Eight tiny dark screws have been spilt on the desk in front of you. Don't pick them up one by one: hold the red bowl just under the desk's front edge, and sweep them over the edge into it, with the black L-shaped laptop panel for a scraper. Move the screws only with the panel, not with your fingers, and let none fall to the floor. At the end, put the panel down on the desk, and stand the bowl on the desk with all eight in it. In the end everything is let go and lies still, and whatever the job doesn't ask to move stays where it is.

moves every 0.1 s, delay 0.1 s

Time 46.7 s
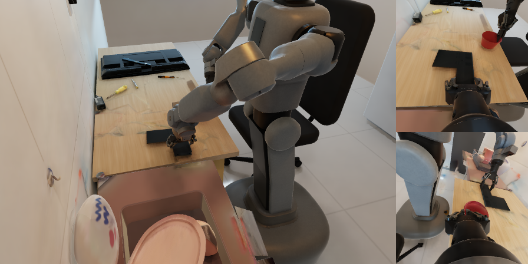C535 R514680542494568427406470480008e571569639 L482688486492583555597494522075e528564390

R501497500500500500540 L500498500500500500524
R500494500500500500528 L500497500500500500515
R500481503500500500540 L500485500500500500511
R501470507500500500528 L500473500500500500505
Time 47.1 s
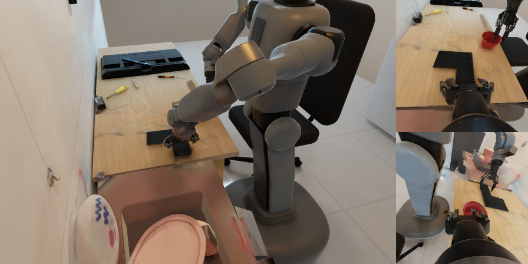C535 R514678542494568427406471480052e574569639 L482687485492583555597494522099e529563390

R500464514499500501537 L499465501
R501464521499500501525 L500463502
R500471527500500501524 L500469502
R501477528500500500512e532501489 L500475502
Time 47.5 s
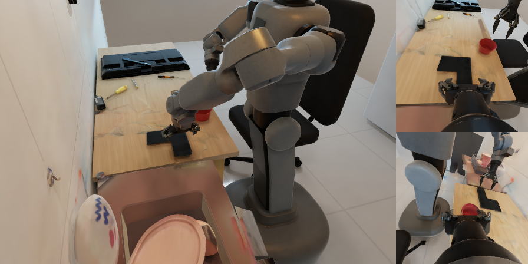C535 R515664549494568427407470480093e589567636 L482674485492583555597495523102e532556388

R500489518501501500507e519505493 L501487501
R496497507 L500494501
R498499500 L501498501
L501498501
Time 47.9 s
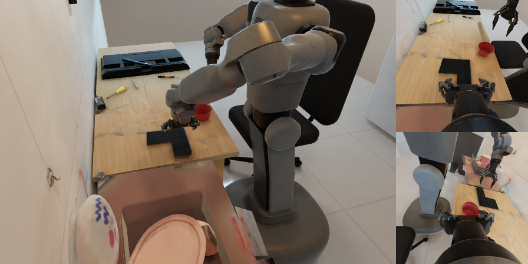C535 R516660555494568427406471480102e596567633 L482670485492583555597495522102e534553387

hold
hold
hold
hold
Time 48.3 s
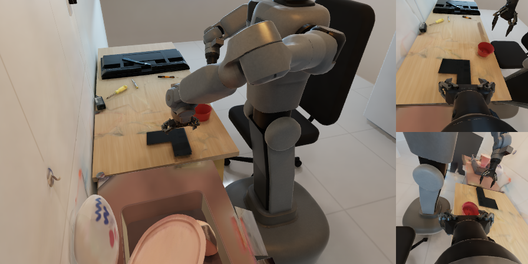C535 R515660555494568427406471480102e596567633 L482670485492583555597495522102e534553387

hold
hold
hold
hold
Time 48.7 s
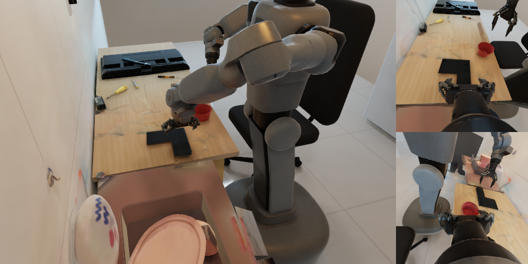C535 R515660555494568427406471480102e596567633 L482670485492583555597495522102e534553387

hold
hold
hold
hold
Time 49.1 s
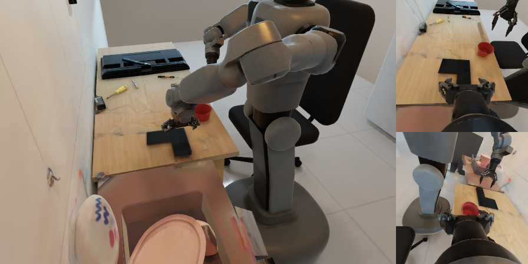C535 R515660555494568427406471480102e596567633 L482670486492583555597495522102e534553387

hold
hold
hold
hold
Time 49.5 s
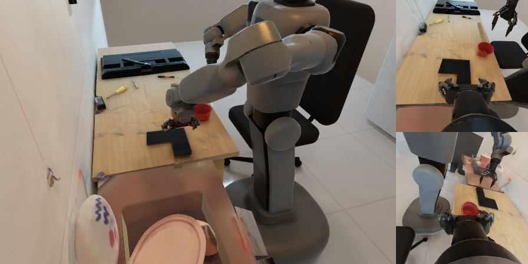C535 R515660555494568427406471480102e596567633 L482670486492583555597495522102e534553387

done
